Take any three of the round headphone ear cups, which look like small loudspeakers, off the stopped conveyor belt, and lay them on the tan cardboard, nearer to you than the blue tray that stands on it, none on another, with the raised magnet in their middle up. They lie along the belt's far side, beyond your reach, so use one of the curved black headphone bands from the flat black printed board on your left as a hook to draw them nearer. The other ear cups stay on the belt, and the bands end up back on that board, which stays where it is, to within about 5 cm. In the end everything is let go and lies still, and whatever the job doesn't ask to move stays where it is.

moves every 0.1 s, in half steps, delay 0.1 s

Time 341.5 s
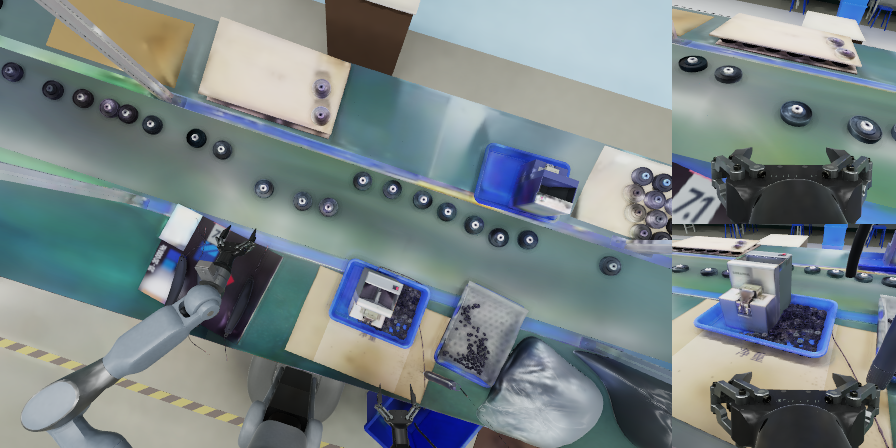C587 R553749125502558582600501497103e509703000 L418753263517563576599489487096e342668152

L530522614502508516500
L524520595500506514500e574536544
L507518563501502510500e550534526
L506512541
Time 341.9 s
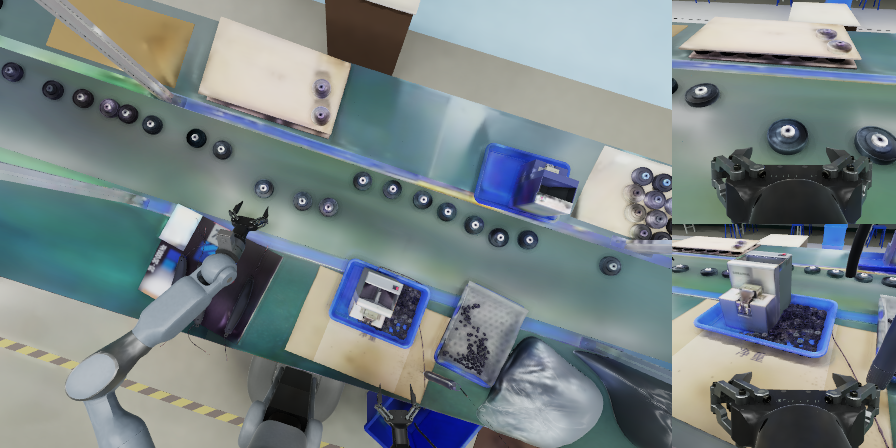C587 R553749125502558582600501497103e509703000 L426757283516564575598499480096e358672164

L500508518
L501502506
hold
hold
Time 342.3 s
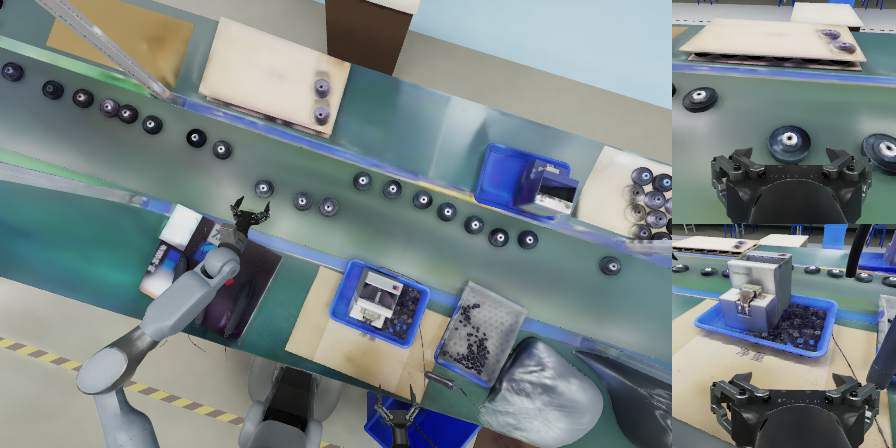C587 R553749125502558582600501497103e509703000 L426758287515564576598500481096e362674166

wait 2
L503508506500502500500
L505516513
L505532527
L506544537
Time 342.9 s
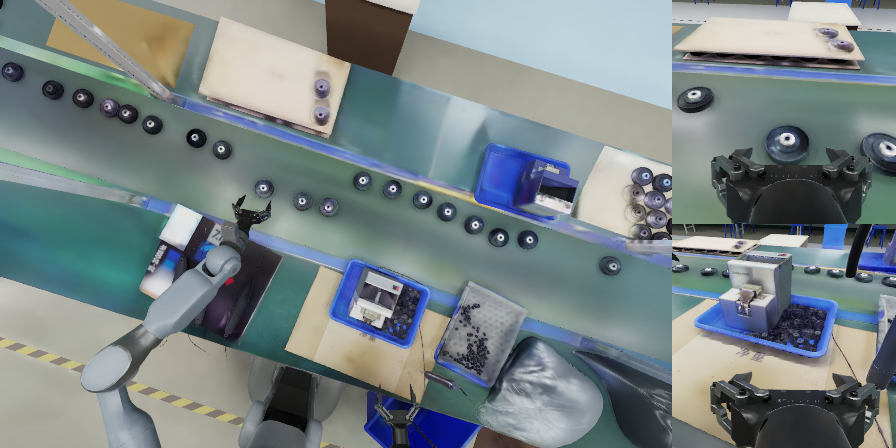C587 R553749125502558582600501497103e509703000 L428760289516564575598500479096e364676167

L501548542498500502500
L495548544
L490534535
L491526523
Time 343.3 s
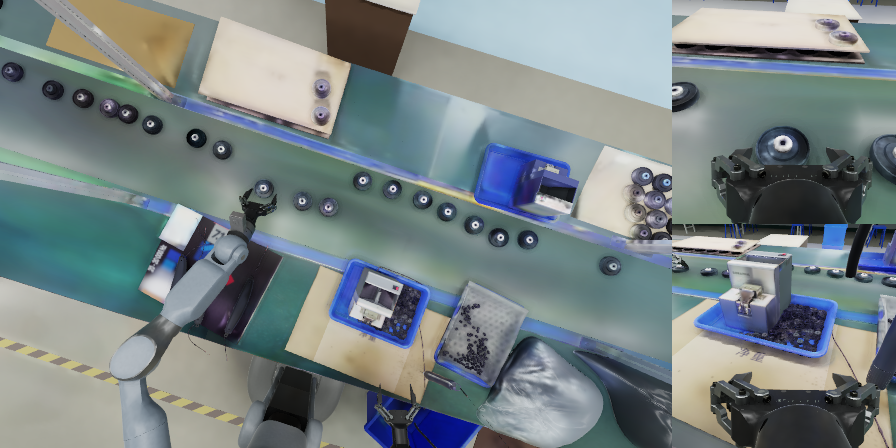C587 R553749125502558582600501497103e509703000 L431768296517565574598499478096e374680170

L490512515502498502460
L493504505500500502460e502512498
L496502500500500500460
L498502500500498498460
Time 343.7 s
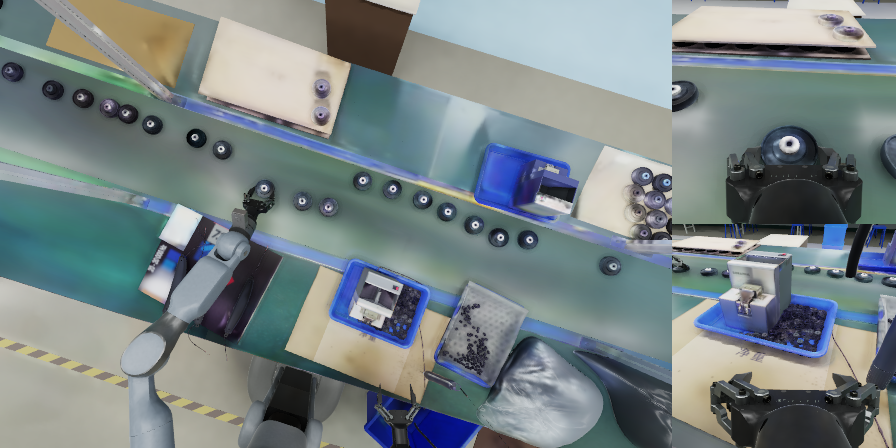C587 R553749125502558582600501497103e509703000 L430771299516565575598501479073e378683171

L496502500500500500460
L496502500500500502460
L496492496
L497482492
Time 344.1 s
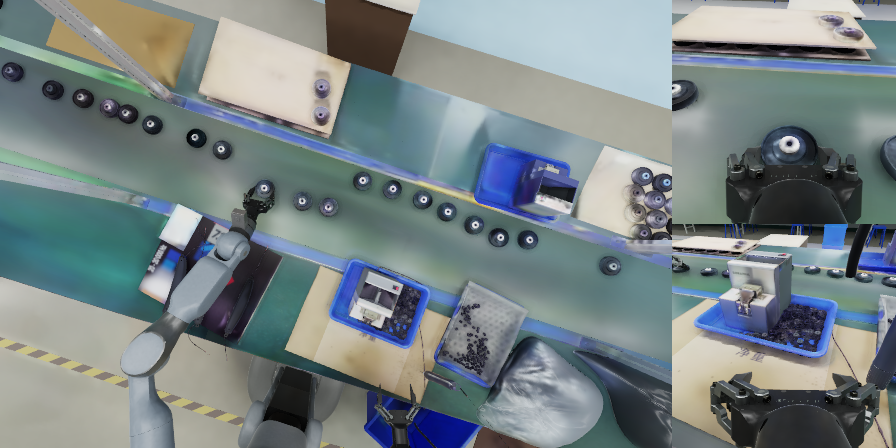C587 R553749125502558582600501497103e509703000 L430771299516565575598500479073e377683170

L502460486
L508444481
L512450485
L513464489
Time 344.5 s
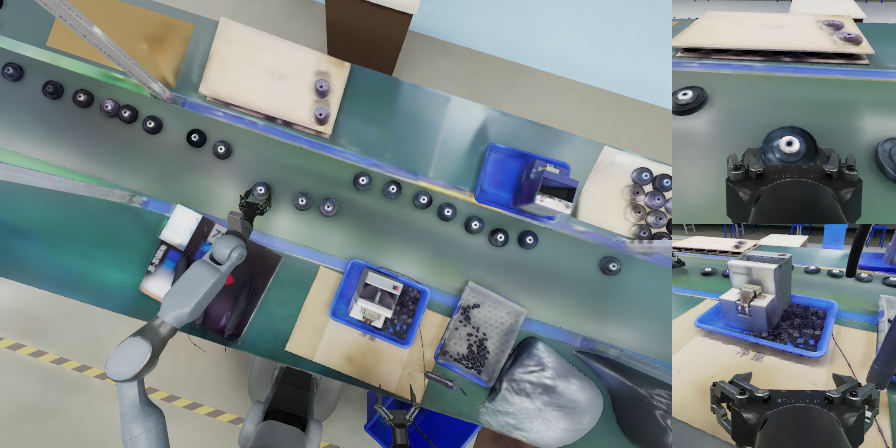C587 R553749125502558582600501497103e509703000 L428764296515565575598502479073e372680169

L509482493
L504490500
L502494502
L502494502
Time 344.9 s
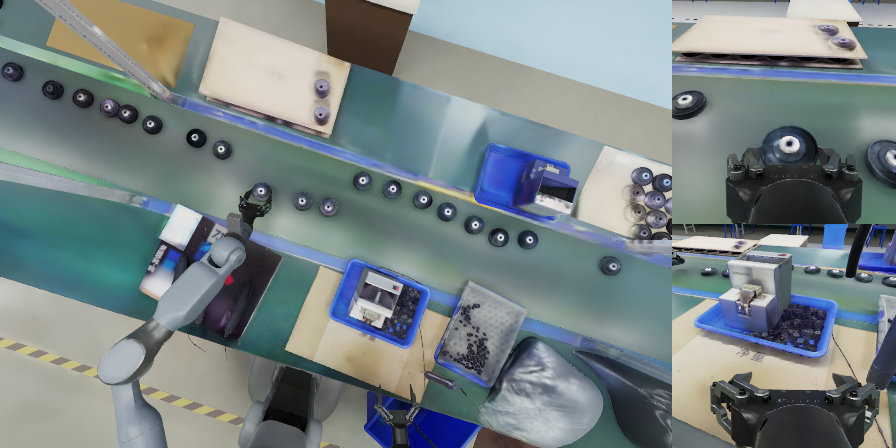C587 R553749125502558582600501497103e509703000 L430762294515565574598501479073e370678169

L502494502
L502494502
L502496502
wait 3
L503498488500502498490
L508496479500504498490
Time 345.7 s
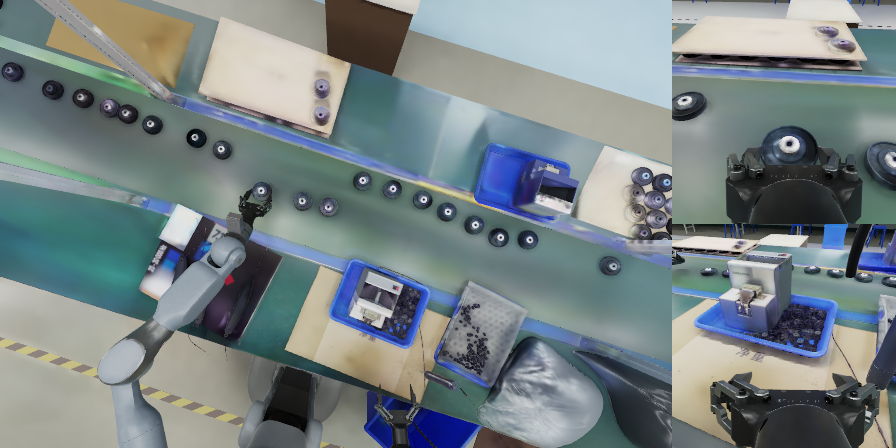C587 R553749125502558582600501497103e509703000 L430761294516565575598501479073e369678169

L517492452500510500490
L528488429500514500490
L539488400500520500490
L549488381500524500490
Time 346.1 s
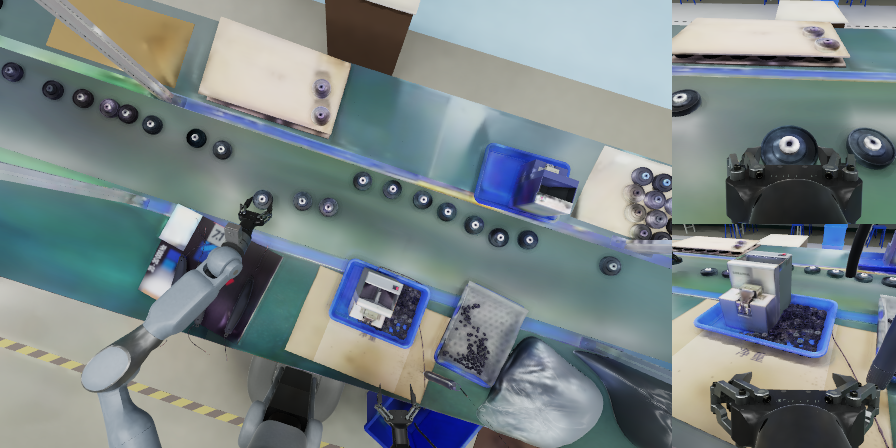C587 R553749125502558582600501497103e509703000 L432759284521564574596500472073e361676165

L553486369498526500490e433504454
L555482367498526500490e437510451
L555484367498526498490
L555484367498528498490
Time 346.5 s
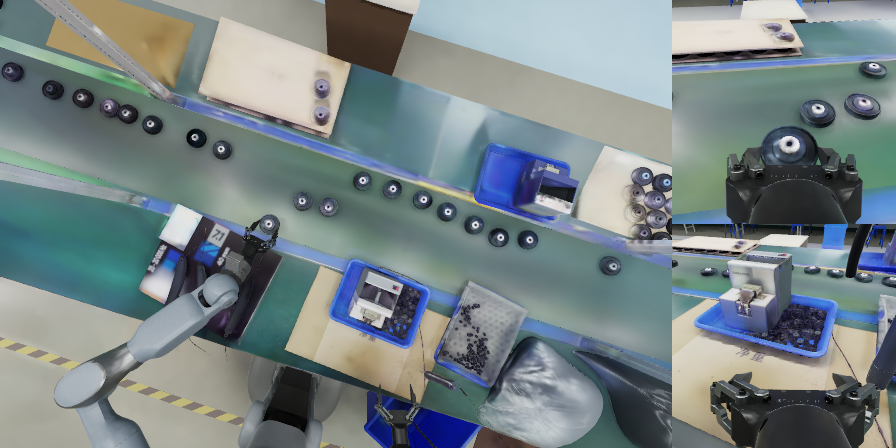C587 R553749125502558582600501497103e509703000 L441755260533564569590501457073e348675156

L551488369498528498490
L549492366498528500490
L549494366498528500490e464510460
L549496366498530500490e466514460
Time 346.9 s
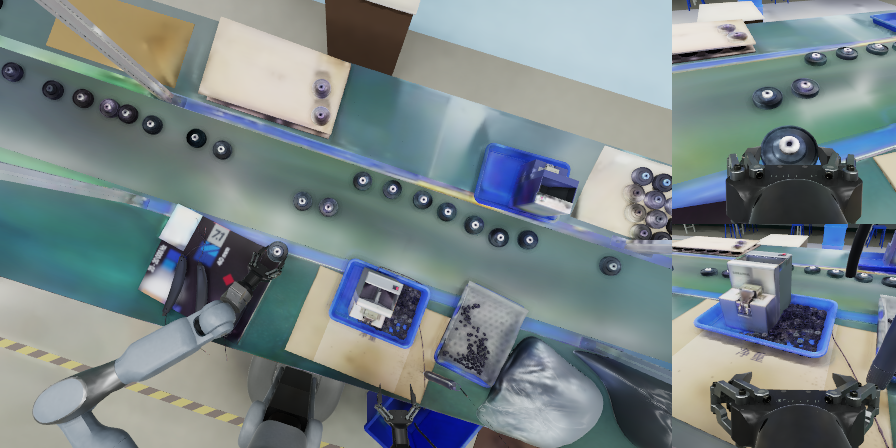C587 R553749125502558582600501497103e509703000 L449752238544564563582501443073e340673150

L547500368498530498490
L546500370500532498490
L544506370498532500490
L542508370498532500490
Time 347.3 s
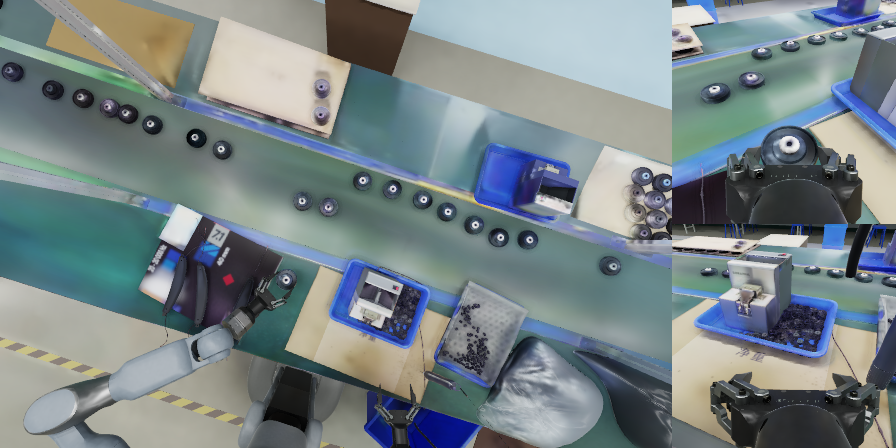C587 R553749125502558582600501497103e509703000 L459751210558564551566501424073e334674142

L542508372498532500490e486512478
L542510370498532500490e490516481
L544508374498532500490
L544508374498532500490
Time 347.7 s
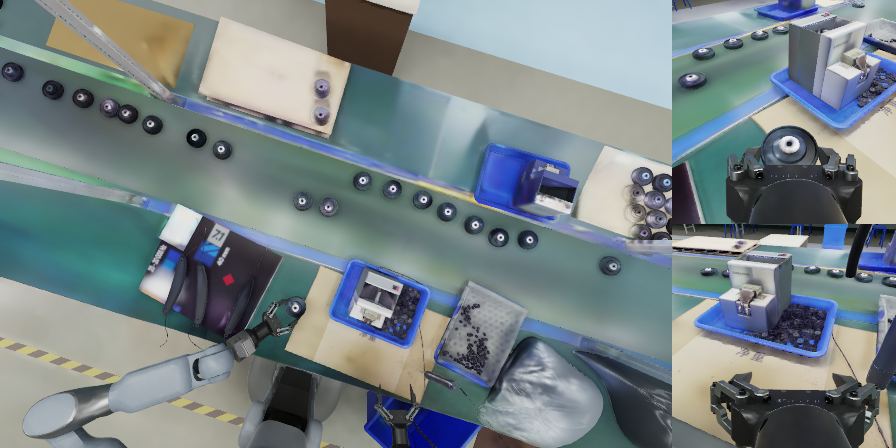C587 R553749125502558582600501497103e509703000 L467752185568564536547501412073e333676139

L557512381498530500490
L571512387496528500490
L585514403498522500490e554564542
L593516418500518500490e569578546
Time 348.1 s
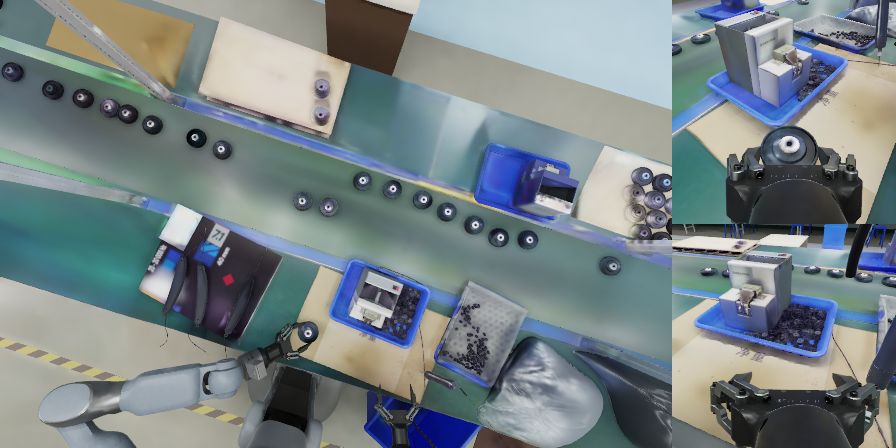C587 R553749125502558582600501497103e509703000 L480754163573564522528501404073e338681144

L604516429498514498490
L604518447498510500490
L606520451498508500490
L608518451500508500490
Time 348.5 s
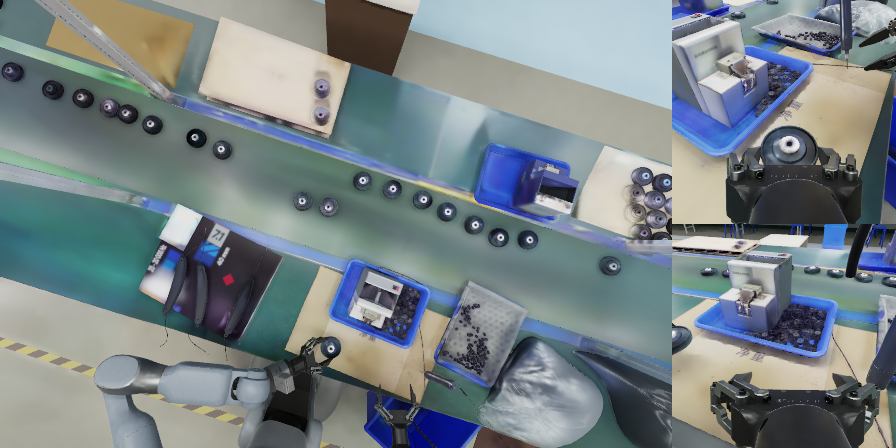C587 R553749125502558582600501497103e509703000 L501757149575564514518500402073e356696154

L608520451500508502490
L608520451500508500490
L603524457500508500490e616526525
L595528458500508502490e614514521
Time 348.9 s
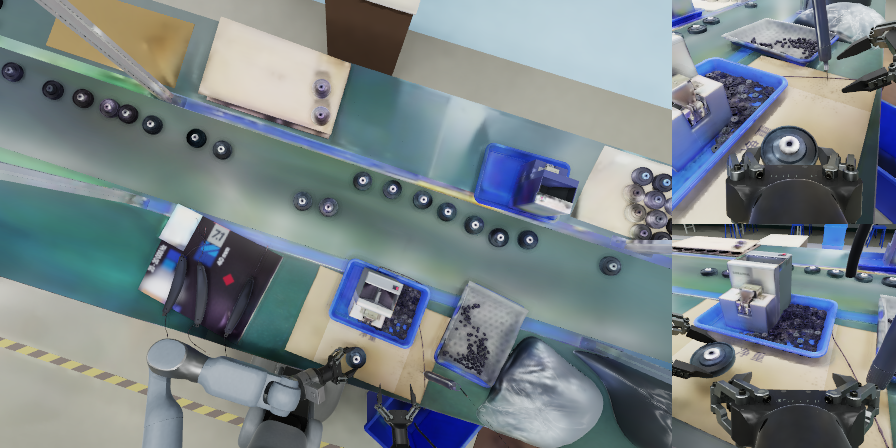C587 R553749125502558582600501497103e509703000 L524760138576564509512500401073e379707160

L569536475
L544548485
L519550494e533494508
L511536493e525482515
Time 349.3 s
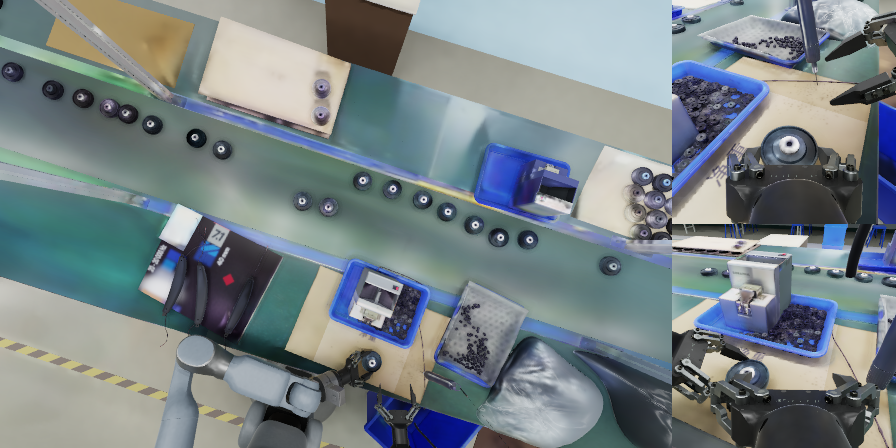C587 R553749125502558582600501497103e509703000 L537765134576564508510501400073e395711161

L504518502502502500521
L500508498500502500521
L498504498500500500519
L498504500500500502507
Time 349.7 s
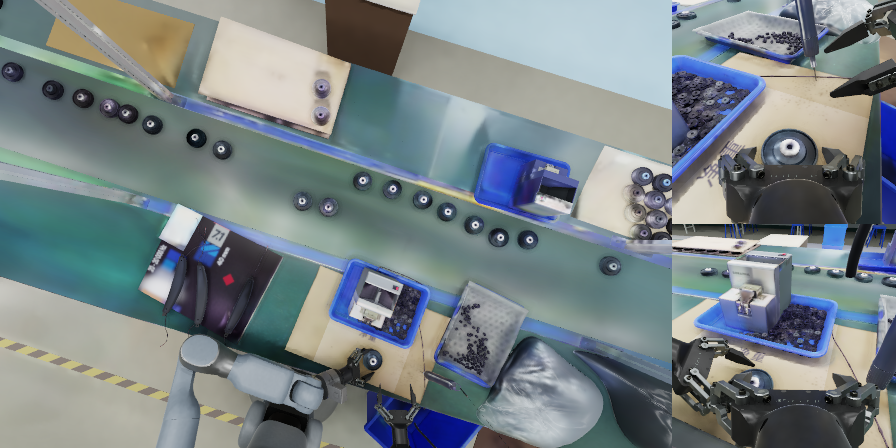C587 R553749125502558582600501497103e509703000 L538770133577564507509500400089e398708163

L498504498
hold
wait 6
L494490499
L488478499
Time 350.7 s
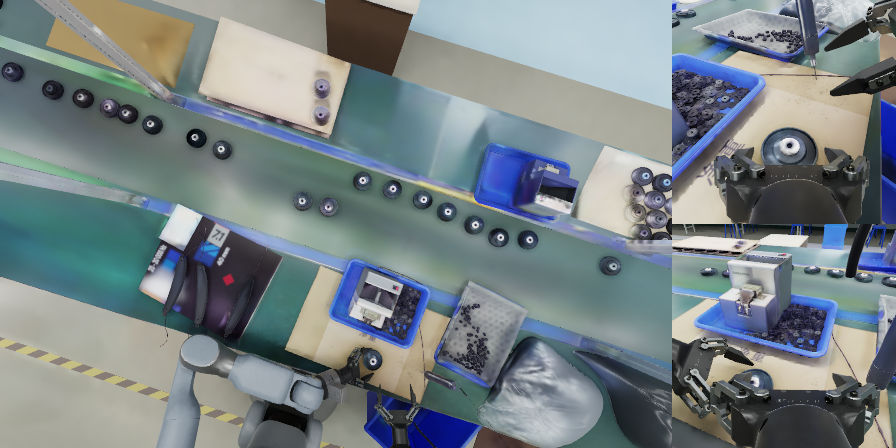C587 R553749125502558582600501497103e509703000 L538770133576565507509500400093e398708163

L472448503
L457426507e461450524
L429434524500494496500e427442520
L405454538500492496500
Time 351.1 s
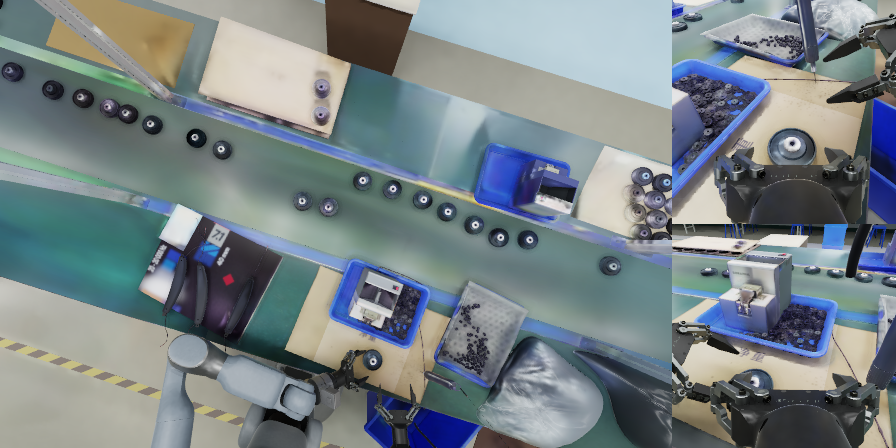C587 R553749125502558582600501497103e509703000 L530761134576565508510500401093e390702165

L382476546500490500500
L382472550500490498500
L380476551500488498500
L382478553500488498500
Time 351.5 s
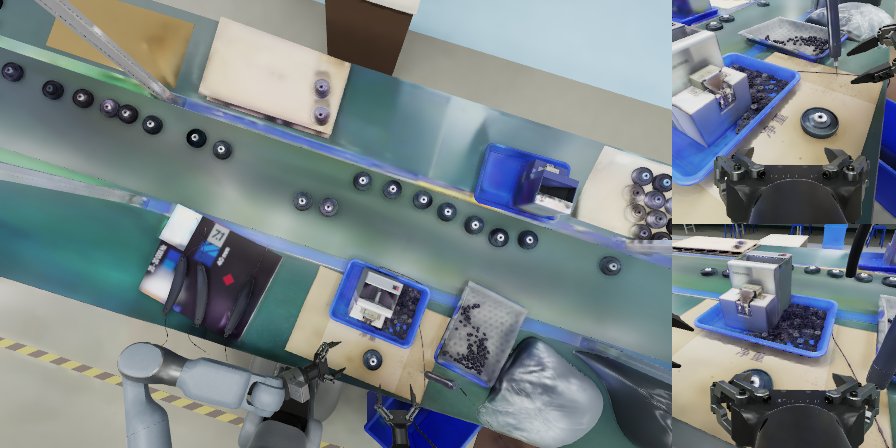C587 R553749125502558582600501497103e509703000 L506755146575564514519500402093e365691162

L383478558498488500500
L386480566500484500500e383448413
L406480586502478498500e410464420
L423486596498474498500
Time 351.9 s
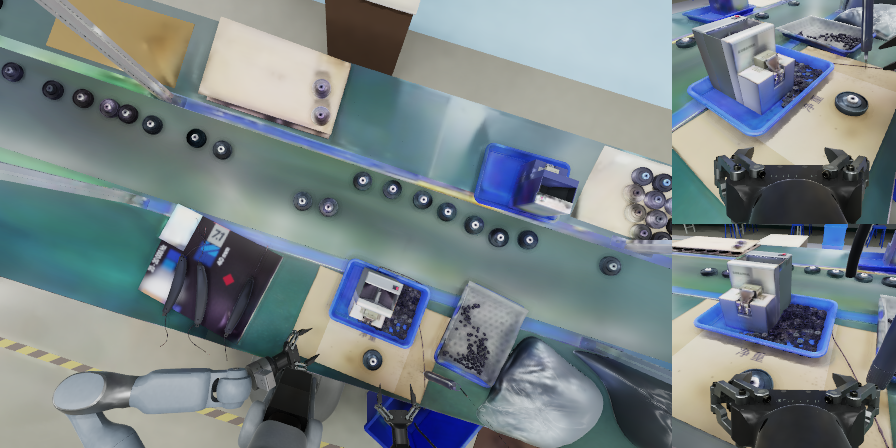C587 R553749125502558582600501497103e509703000 L483752159573564523529500404093e341679149

L449490615500470500500
L466494629502468500500
L482494633502466498500
L485496635502464500500e522532517
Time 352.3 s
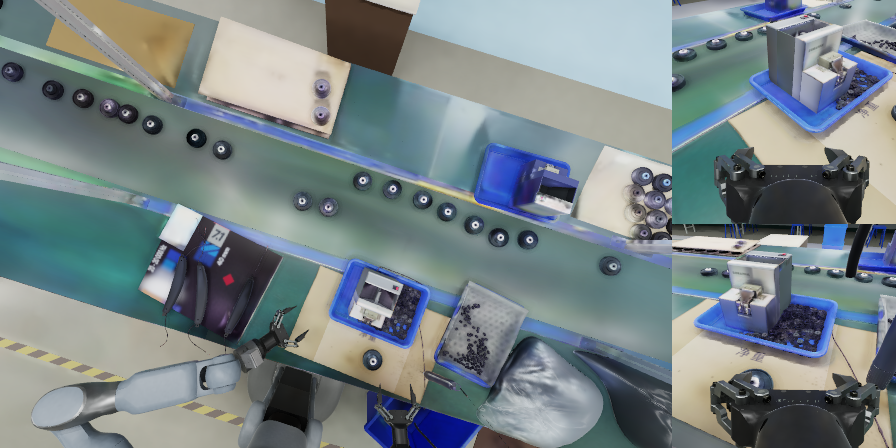C587 R553749125502558582600501497103e509703000 L473751182567565537549499413093e336677143

L489496634502466500500e528540521
L486498631500464500500
L484502633500464500500
L487500635502466500500
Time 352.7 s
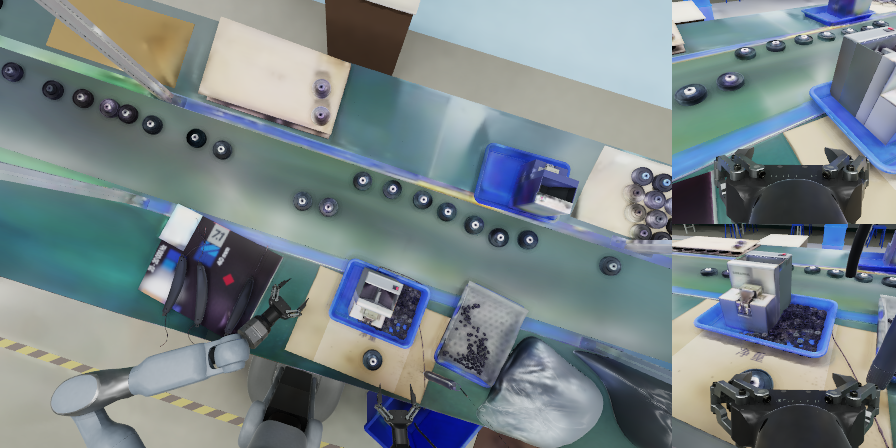C587 R553749125502558582600501497103e509703000 L470751208555565553570499428093e342683148

L485502639502468500500
L485504639502470498500e549538528
L481510641502470500500e554542524
L479520639500472500500
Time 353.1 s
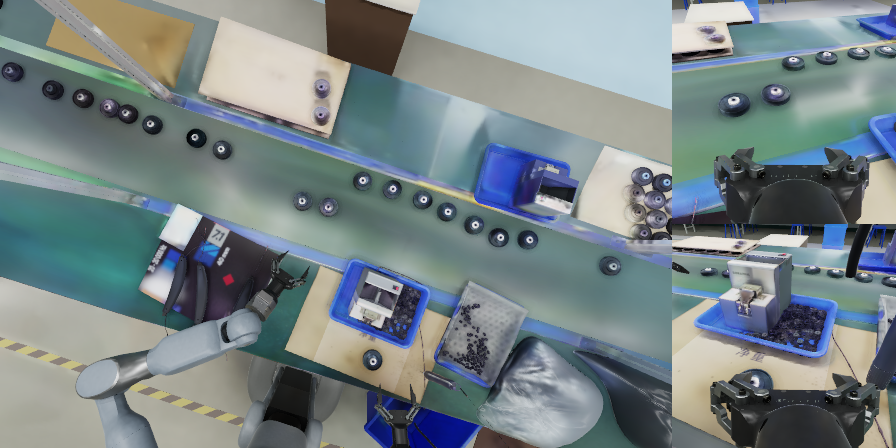C587 R553749125502558582600501497103e509703000 L468752235542564564584500445093e352689155

L479520639500474500500
L477520640500474500500
L483516623502478500500
L480514606502480500500
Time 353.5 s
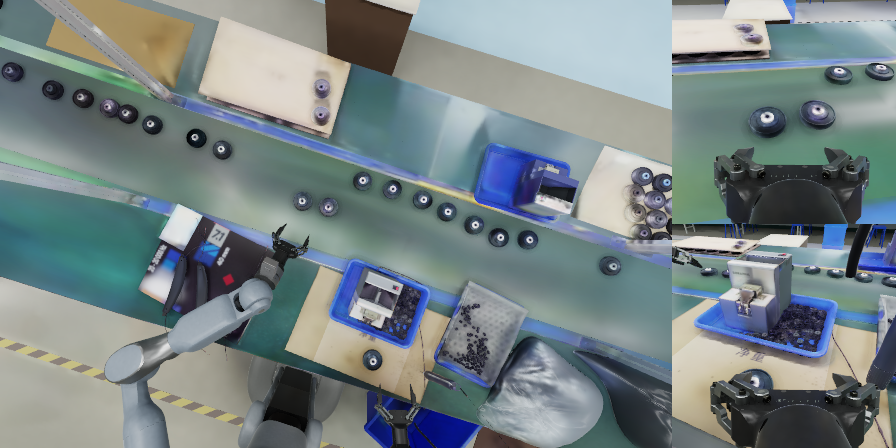C587 R553749125502558582600501497103e509703000 L466756259532565569591500459093e364693161

L484508575500486500500e543512515
L489502549500490500500e527508507
L493502523
L497500508
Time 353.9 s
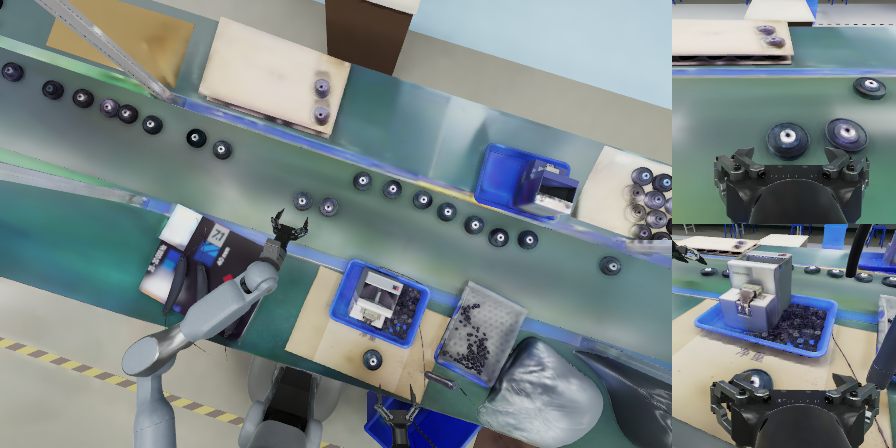C587 R553749125502558582600501497103e509703000 L463759274524565572595500468093e374695165

L498496504
L500496502
L500496502
L500496502
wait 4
L503506506
L506514515
L511530527
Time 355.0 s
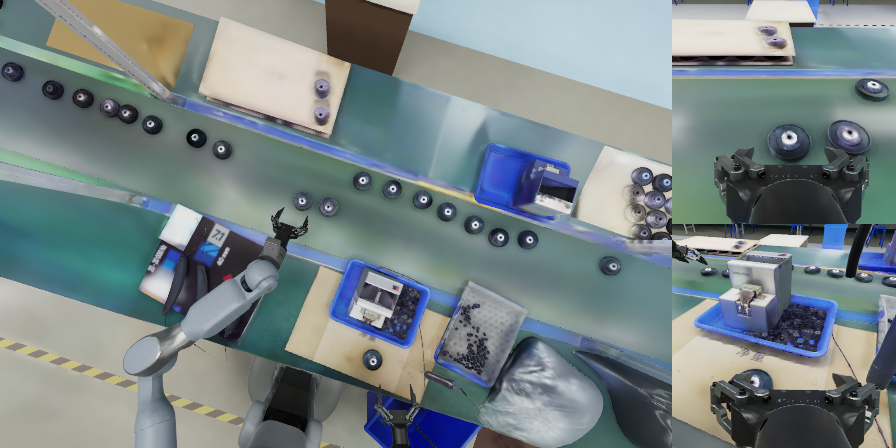C587 R553749125502558582600501497103e509703000 L464759276524564573595500469093e376695165

L512542536500500500500
L510548541
L505548543
L502538534
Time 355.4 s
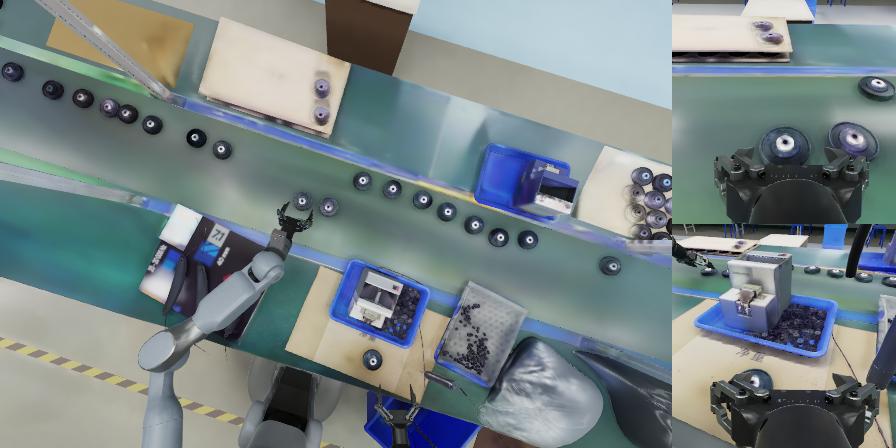C587 R553749125502558582600501497103e509703000 L467765282525564573595499468093e383697167

L497528524
L495514513502500502460
L498506504502500500460
L498504500500500500460
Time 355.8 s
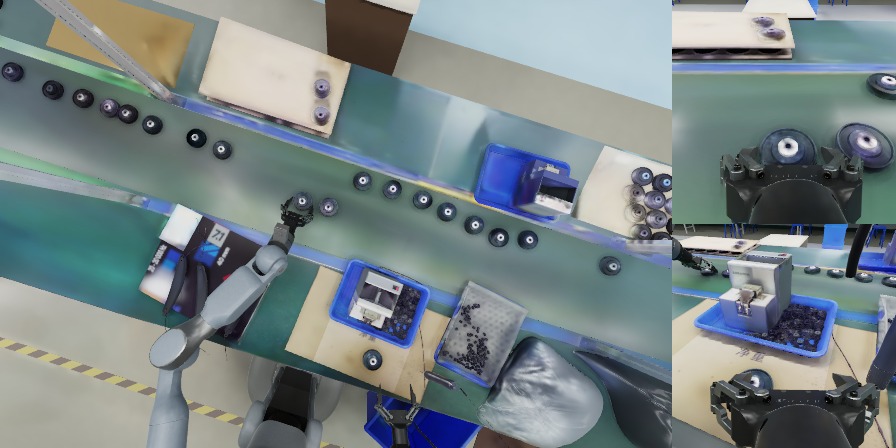C587 R553749125502558582600501497103e509703000 L468770287525563573595500468079e389698168

L498504498498500500460
L498504498498500500460
L498504500500500500460
L498494496
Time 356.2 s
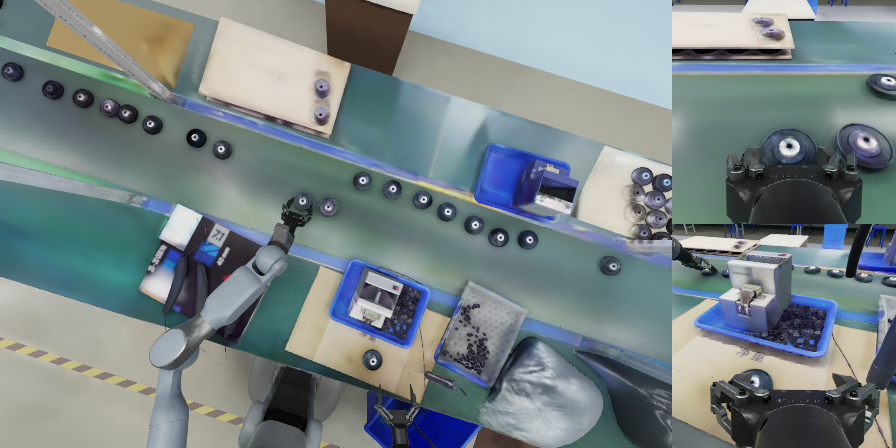C587 R553749125502558582600501497103e509703000 L468770287525564573595500468074e389698168

L499484492
L502464484
L506446479
L510448483
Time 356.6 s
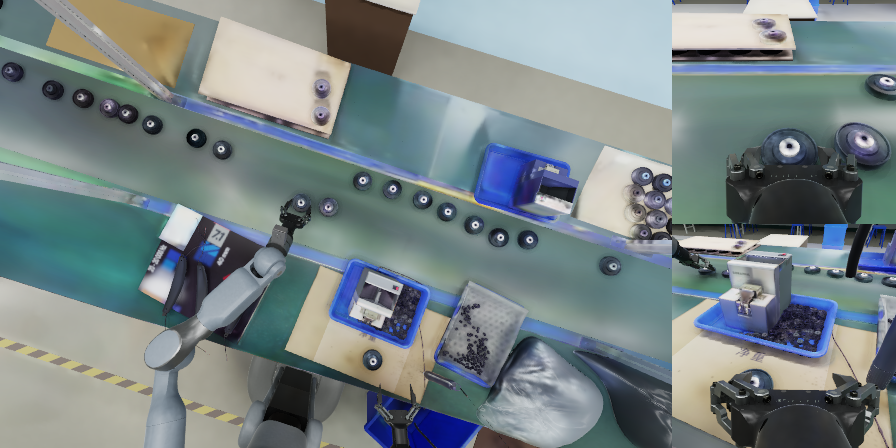C587 R553749125502558582600501497103e509703000 L467767285524564573595500468074e386697168

L511462487
L507482493
L502490500
L502496500
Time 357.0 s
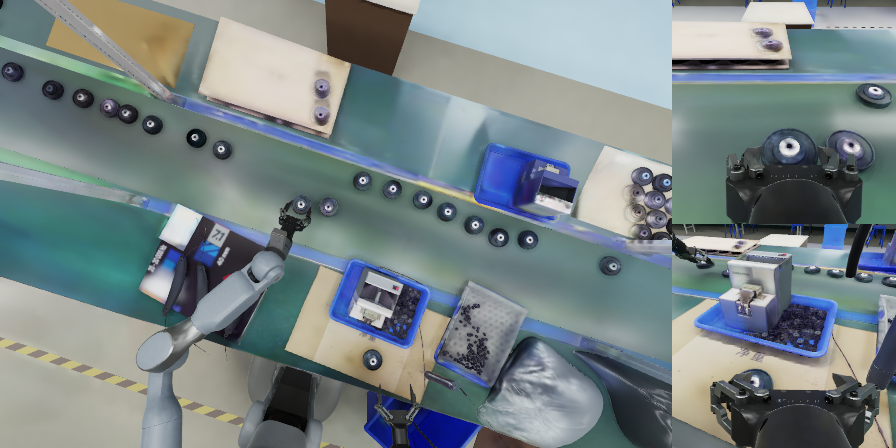C587 R553749125502558582600501497103e509703000 L468761282525564573595500468074e383695168

L502496500
L502496500
L502496502
L502496502
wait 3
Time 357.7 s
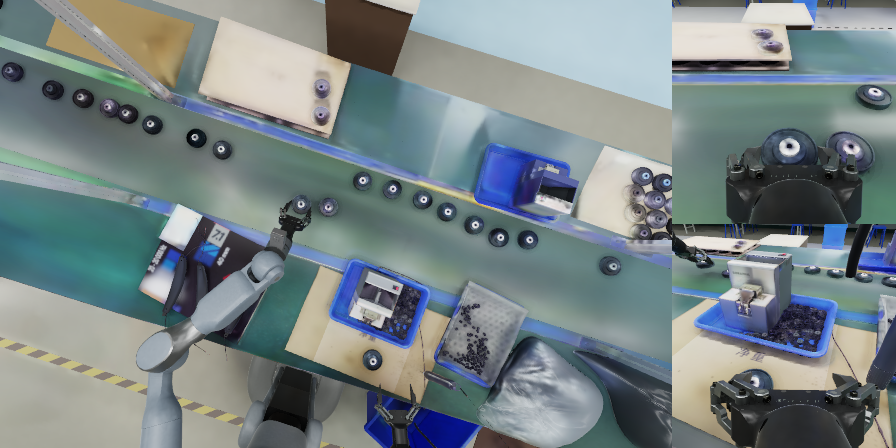C587 R553749125502558582600501497103e509703000 L468761283525563573595500468074e382695168

L501498488500502500490
L500496478500504500490
L502494448498510502490
L506492424498514502490
L513484395500520500490
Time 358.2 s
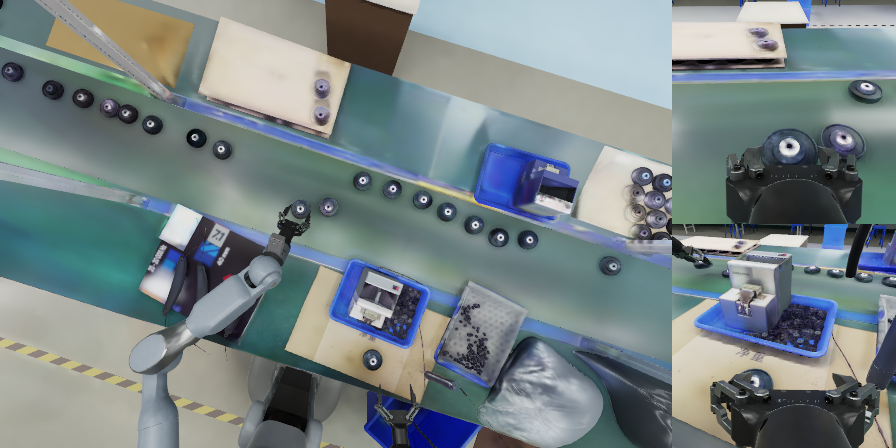C587 R553749125502558582600501497103e509703000 L467759276527564572593500464074e376695166

L516484375500526498490
L517484363500528500490
L519482361500528500490
L519482361500528500490
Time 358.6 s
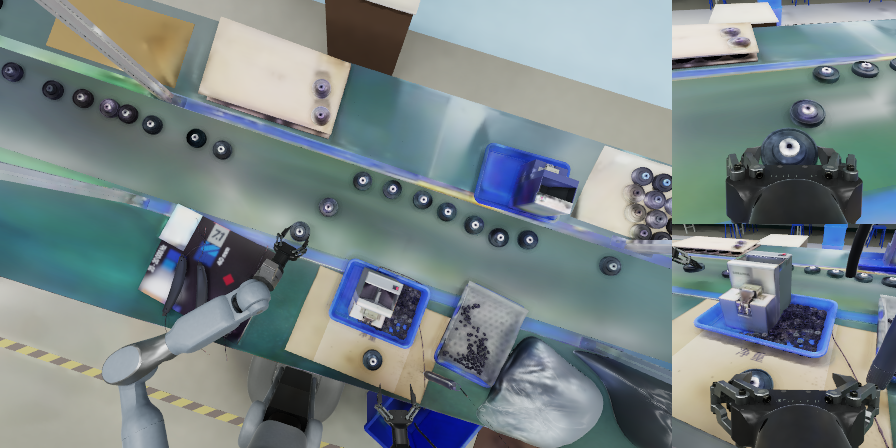C587 R553749125502558582600501497103e509703000 L469755253538564567587500450074e361693159

L515486361500528500490
L515492361498530500490
L515494361498530500490e446492458
L511496364498530500490e450494456
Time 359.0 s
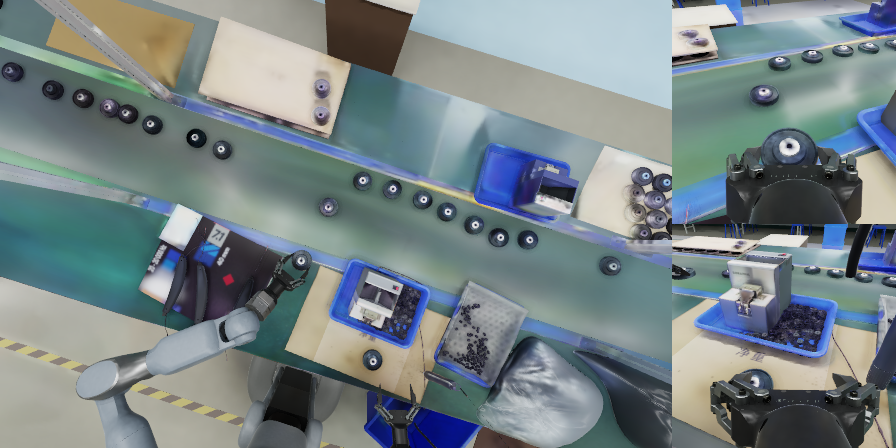C587 R553749125502558582600501497103e509703000 L471752227550564558575501434074e349689152

L515496363498532498490
L511498366500532500490
L511506364498534500490
L511508364498534500490
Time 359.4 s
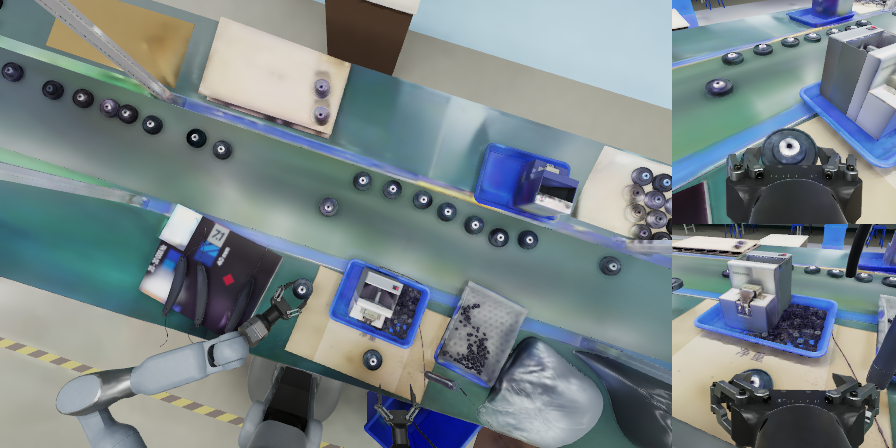C587 R553749125502558582600501497103e509703000 L473751201562564546559501419074e339686144

L506508368498532500490
L515510367498534500490
L520510371498532500490
L541514380498530500490e508528497
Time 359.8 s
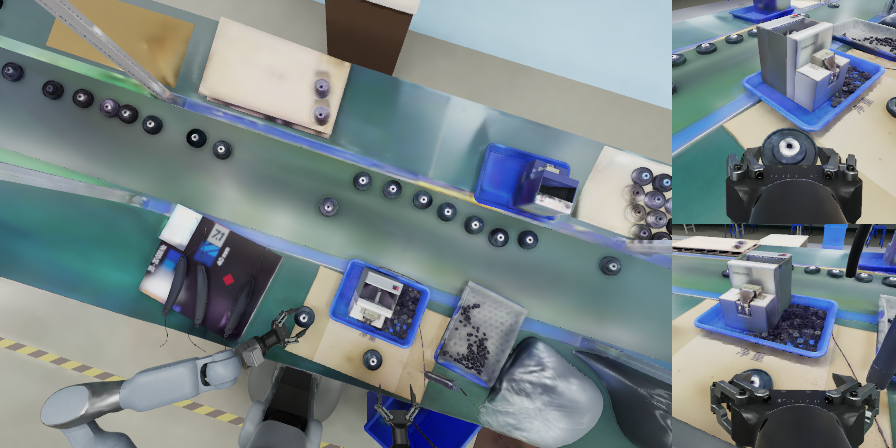C587 R553749125502558582600501497103e509703000 L475753175571564530538501408074e335684140

L560518388498528500490e529548513
L582520408496522498490
L593524426498518500490
L597528438500516500490
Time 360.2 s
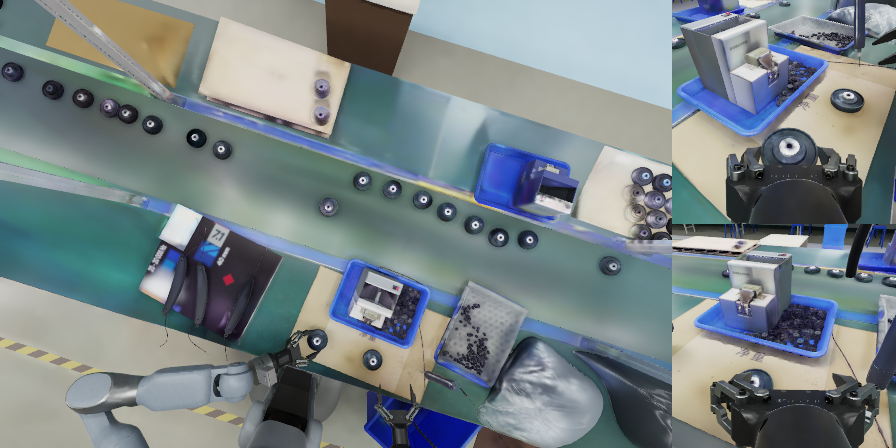C587 R553749125502558582600501497103e509703000 L486755157575563518523500403074e340691142

L601528445500514500490
L596534452498512502490
L592534454498512502490
L564544471500506502490
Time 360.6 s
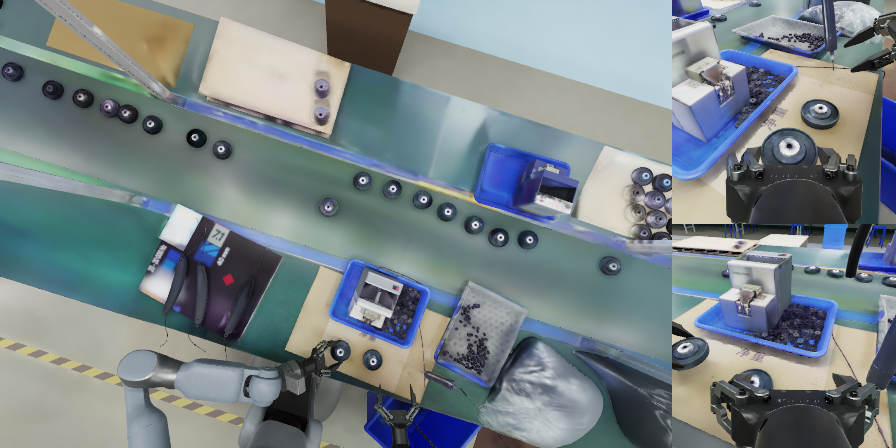C587 R553749125502558582600501497103e509703000 L510761144577563508511500401074e361706152

L540552482e550510522
L517548492e530492521
L508534497
L502518500500502500521
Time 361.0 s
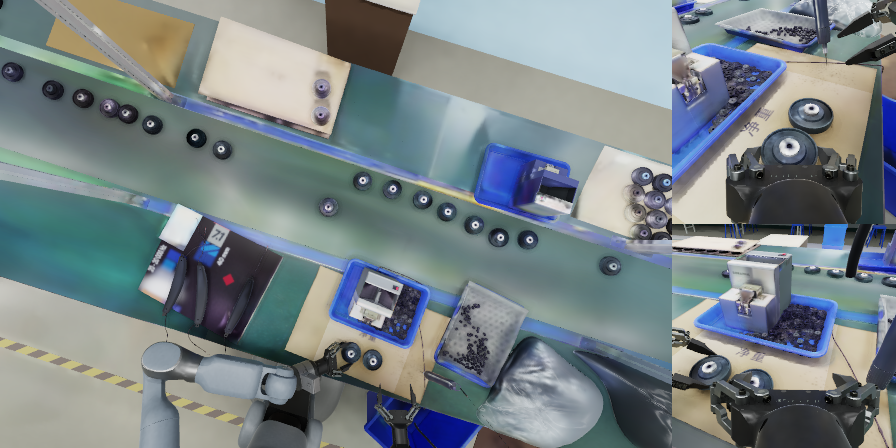C587 R553749125502558582600501497103e509703000 L518769141577564507509500400074e372709156

L498508496500502500521
L498504498500500500518
L498504498500500500506
L498504498
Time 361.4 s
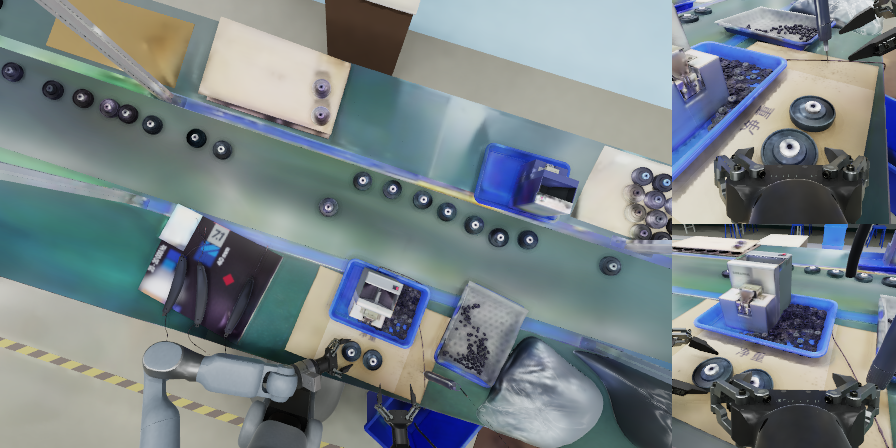C587 R553749125502558582600501497103e509703000 L518770141577563507509500400093e372709156

L496504496
L498502498
hold
hold
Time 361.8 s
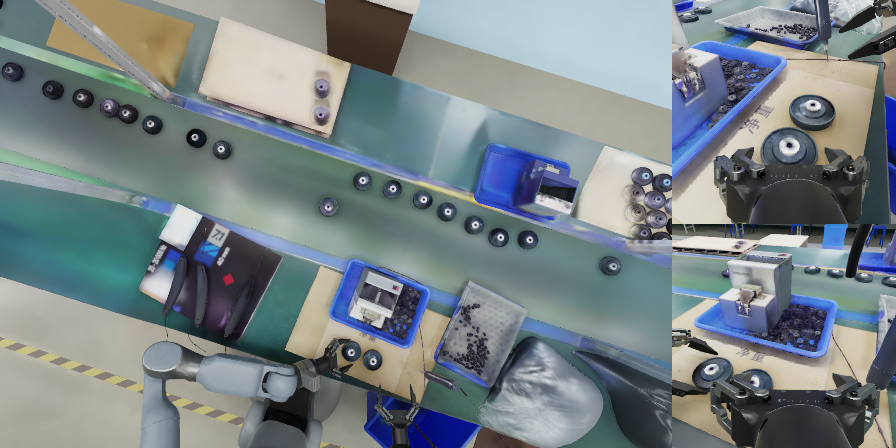C587 R553749125502558582600501497103e509703000 L518770141577564507509500400093e372709156

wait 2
L494488497
L488478499
L471450505
L457426511502496500500e458444516
L430430531502490498500e427430502
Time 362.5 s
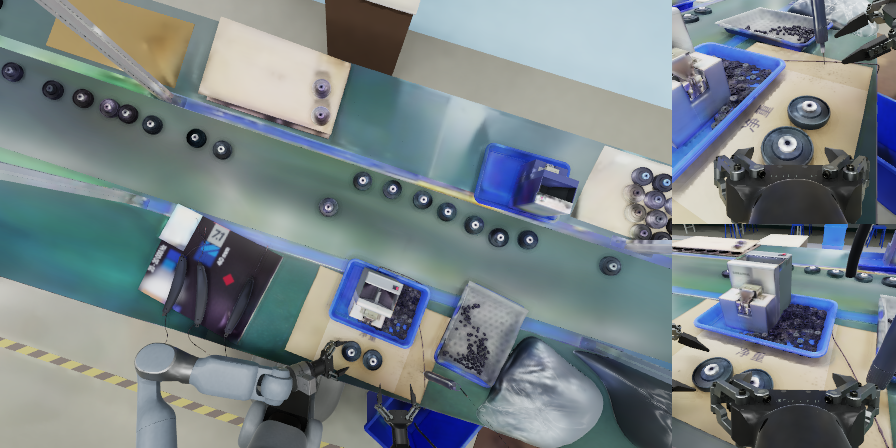C587 R553749125502558582600501497103e509703000 L513765141576564507509499400093e367705155

L407446542502488498500
L389466556500484502500
L391464561500482500500
L401468580500478500500
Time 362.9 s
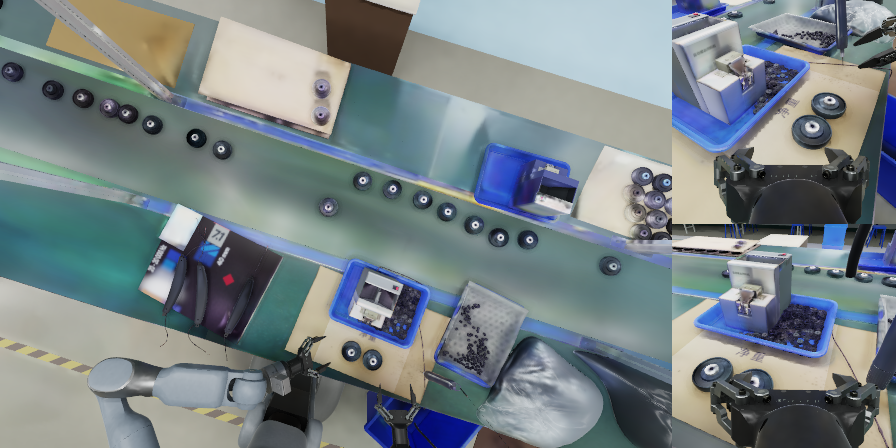C587 R553749125502558582600501497103e509703000 L496756148575565513518500402093e351693152

L412470591500476500500
L445476615502470498500
L470484628502468500500
L495492634502468500500e521528514
